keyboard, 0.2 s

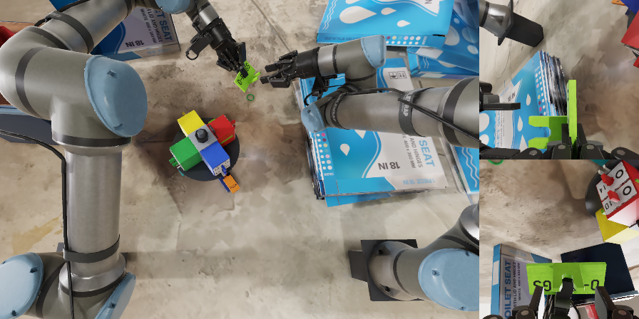R 92 629 505, -79 57 20, -34 -14 -93, 50. L 20 658 528, 58 58 -57, -63 77 13, 7. Camera 945, 1 94 33, 100 -1 0

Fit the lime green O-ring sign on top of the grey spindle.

R> d16 r12 s4 x1 L> x7
